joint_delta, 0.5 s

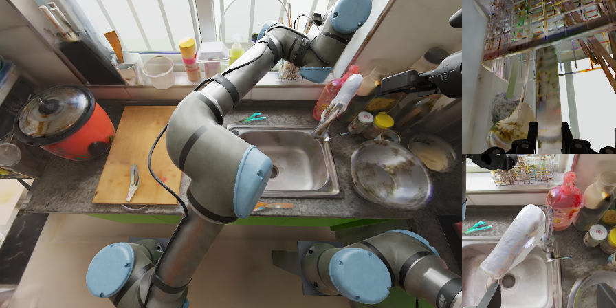R joints -73 -54 -110 -77 83 15, 376 -369 609, 52 1 -85, 0 -100 -1, 88. L joints -126 -141 -41 -32 106 -190, 760 -324 538, 80 -24 -55, 29 96 1, 24. Camera 51 -1 941, 44 2 -90, 2 -100 -2

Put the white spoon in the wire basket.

L500498463540500500476
